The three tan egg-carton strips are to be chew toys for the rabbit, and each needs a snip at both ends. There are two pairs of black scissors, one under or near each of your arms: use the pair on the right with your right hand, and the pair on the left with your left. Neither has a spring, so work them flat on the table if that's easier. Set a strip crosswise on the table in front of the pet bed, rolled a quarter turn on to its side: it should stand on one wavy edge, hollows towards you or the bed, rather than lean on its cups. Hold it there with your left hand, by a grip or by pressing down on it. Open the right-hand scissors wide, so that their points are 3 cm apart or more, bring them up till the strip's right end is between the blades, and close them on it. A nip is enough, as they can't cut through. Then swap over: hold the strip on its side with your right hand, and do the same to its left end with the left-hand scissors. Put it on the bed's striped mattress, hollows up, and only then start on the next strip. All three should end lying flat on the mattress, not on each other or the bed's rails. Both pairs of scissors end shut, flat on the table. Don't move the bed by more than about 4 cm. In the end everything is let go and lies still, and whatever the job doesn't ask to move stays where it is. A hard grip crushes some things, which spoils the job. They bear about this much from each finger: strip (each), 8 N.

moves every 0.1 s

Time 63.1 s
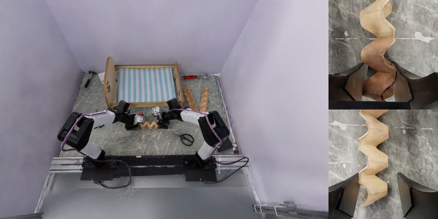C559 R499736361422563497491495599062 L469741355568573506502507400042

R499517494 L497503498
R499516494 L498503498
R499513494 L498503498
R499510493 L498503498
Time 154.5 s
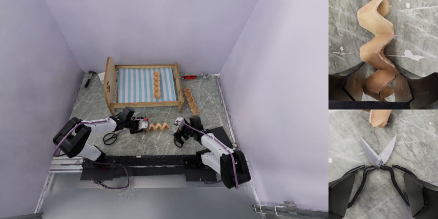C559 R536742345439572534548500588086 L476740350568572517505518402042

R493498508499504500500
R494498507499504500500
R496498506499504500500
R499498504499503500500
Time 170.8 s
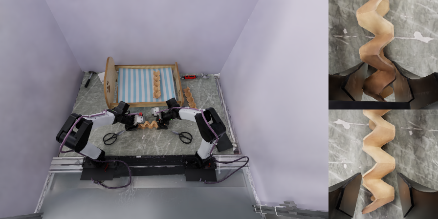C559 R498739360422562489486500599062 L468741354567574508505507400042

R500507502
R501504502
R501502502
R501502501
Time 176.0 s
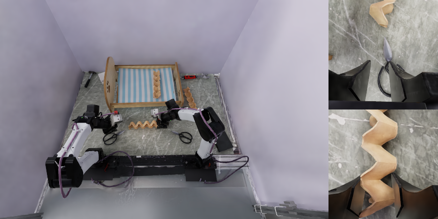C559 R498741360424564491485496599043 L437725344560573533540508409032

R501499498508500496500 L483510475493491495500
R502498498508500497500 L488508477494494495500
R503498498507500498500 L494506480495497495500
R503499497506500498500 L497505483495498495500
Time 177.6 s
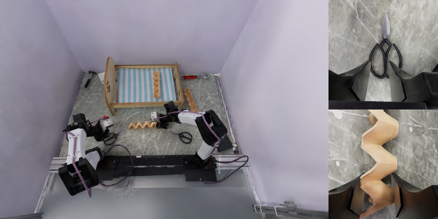C559 R499741360428569499483485597042 L427728336557572540555503416032

L505500496498501497500
L503500498
hold
hold
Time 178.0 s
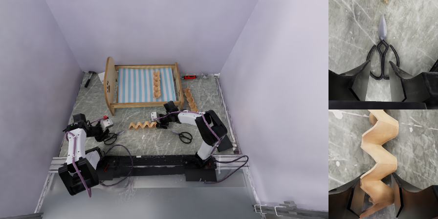C559 R499741360428569499483484597042 L428728335558571539554502416032

hold
hold
L504508500
L508515500
L507521501
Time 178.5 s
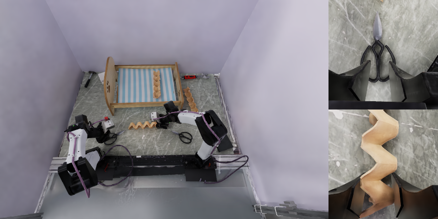C559 R499741360428569499483484597042 L429730334560571537554498416032

L502519505
L496515510503498502500
L495509510504498503500
L495508509503499502500
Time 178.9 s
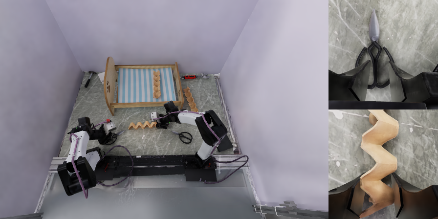C559 R499741360428569499483484597042 L431736333560571536553498415032

L496508508503499502500
L496509507503499502500
L496510507503499502500
L496509508503499503500
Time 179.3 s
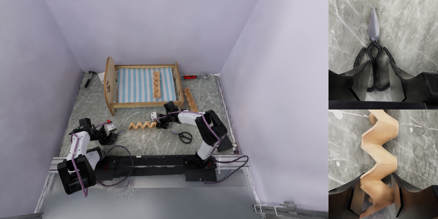C559 R499741360428569499483484597042 L431739333560571536553498415032

L496507508503499502500
L496504508503499502500
L496502507503499502500
L496500507503499502500
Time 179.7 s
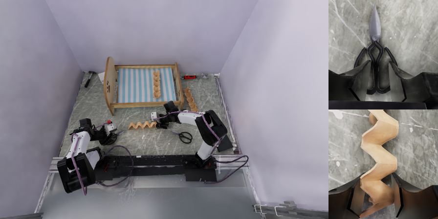C559 R499741360428569499483484597042 L431740334560571537553498415032

L496500506502499502500
L497500505502499502500
L497500505502499502500
L497500505
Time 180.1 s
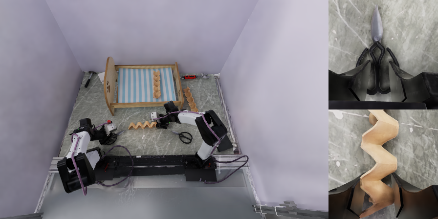C559 R499741360428569499483484597042 L430740335560571538553500415032

L498500503
L498500501
hold
hold
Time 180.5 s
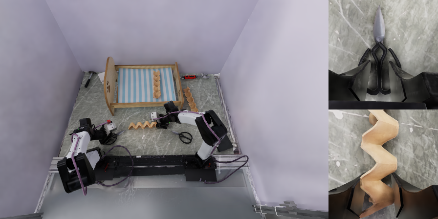C559 R499741360428569499483484597042 L430740335560570539554500416032

hold
hold
L499501499499500501540
L499501499500500501540
L500500499500500500540
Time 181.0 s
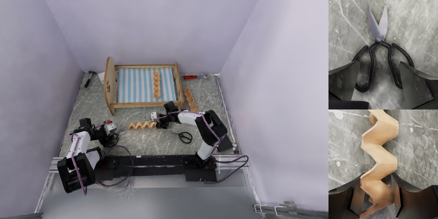C559 R499741360428569499483485597042 L430740335559571538554500416073

L500500500500500500516
L500500499499500500511
L500500499
hold
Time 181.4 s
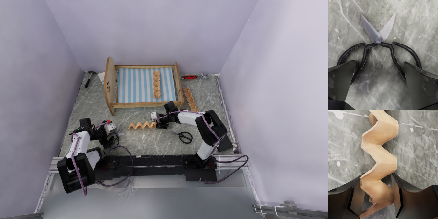C559 R499741360428569498483485597042 L430741335559571538554500416086

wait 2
L504499502
L507498503
L509498506
L508498509
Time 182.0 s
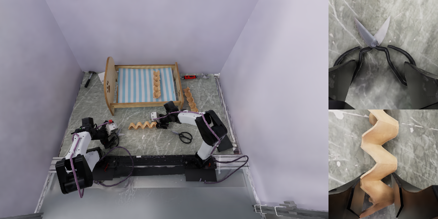C559 R499741360428569498483485597042 L432740335560572535552498415086

L507499511
L507500512502498500500
L506500512502498500500
L507500512502498500500
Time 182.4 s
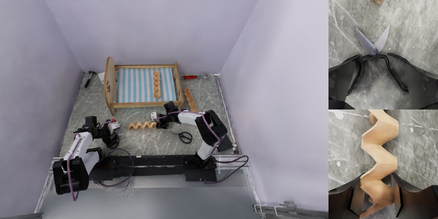C559 R499741360428569498483485597042 L435740336560572535552498415086

L507500512503498501500
L508500513503498501500
L507501513502497500500
L507501513502497500500
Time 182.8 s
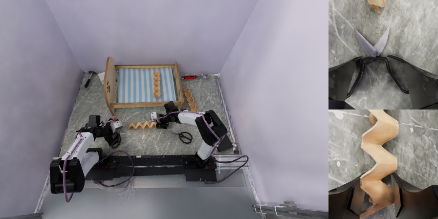C559 R499741360428569498483485597042 L438740338560572535551499414086

L507501513502497500500
L508501513503498500500
L505501511502498500500
R500500500500500499500 L504501511503498501500
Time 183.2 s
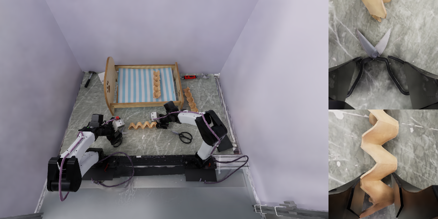C559 R499741360428569498483485597042 L441739340560572535552499414086

R501500500500500498500 L504501510503498501500
L504501510503498501500
L504501510502498501500
L505502511502498500500
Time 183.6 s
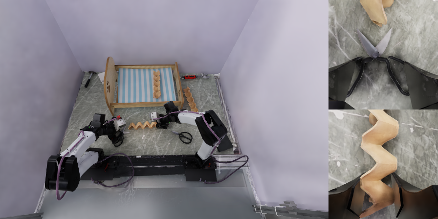C559 R499741360428569498483485597042 L443739341560572535552499415086

L504502510
L502501509503498501500
L500501508503498501500
R500500503 L499501507503499501500
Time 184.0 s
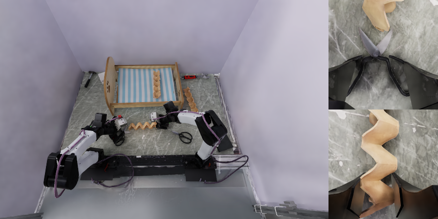C559 R499741359429570497483486597042 L444740342560572535552498415086

R500499503 L498502506
R500499504 L498501506503499501500
R500499504 L498501506503499501500
R500499503 L498501504
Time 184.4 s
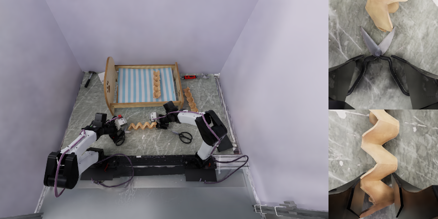C559 R499741359429571497483486598042 L443740343559572537553499415086

R500499503 L499501502
R499499503
R499499503
R499499503
R499499503
R499499503
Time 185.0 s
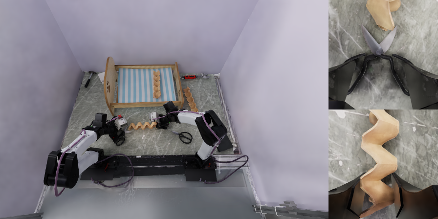C559 R499741359430571498483486598042 L443741343559572537553500415086

R499499502
R499499502
R499499502
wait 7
L501502500
L501505500
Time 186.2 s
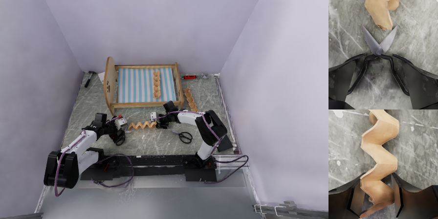C559 R499741360430571499483485597042 L443741344559572537553500415086

L501504500500501500494
L501504499500500500494
L501504499499500500488
L500504498499500500488
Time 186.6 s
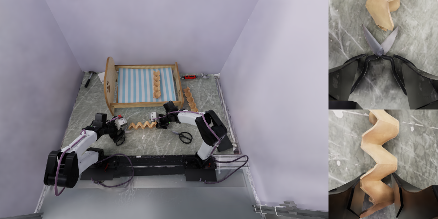C559 R499741360430571499483485597042 L443741344559571538553501415075

L500504498499500500488
L500503498499501500488
L500503498499501500488
L500503497499500500488
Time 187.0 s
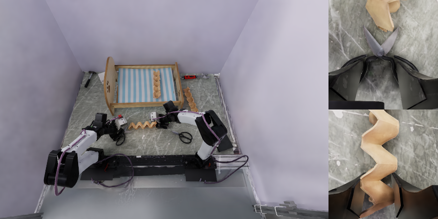C559 R499741360430571499483485597042 L444741344559571538553501415058

L500503497498500500488
L499503496498500501488
L499503496498500501488
L499503496498500501488
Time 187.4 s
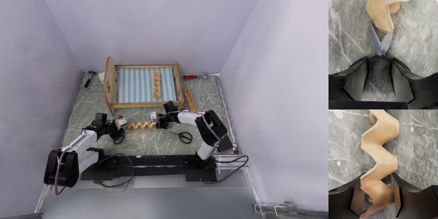C559 R499741360429571498483485597042 L444741345560571538553501415042

L498503496498500501488
L498503496498500501488
L498503496498500501488
L498503497498500501494
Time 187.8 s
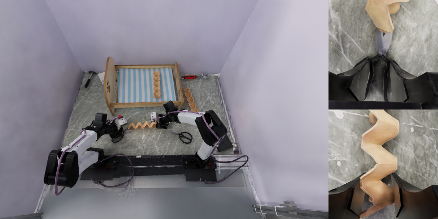C559 R499741360429571498483485597042 L444741345560570538553501415035

L498503497498500501494
L498503497498500501494
L499502497499500501504
L499502497
L499502498
L498502498
L498502498
L499502498
L499502498
L499502498
L499502498
L499502498
L499502498
L499502498
L499499498499500501514
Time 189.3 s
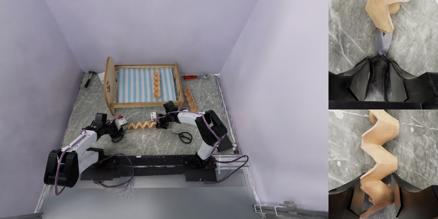C559 R499741360429571498483485597042 L444741345560570538553501415036

L499496498
L499496498499499501496
L500496499499499500488
L501495503500499499514
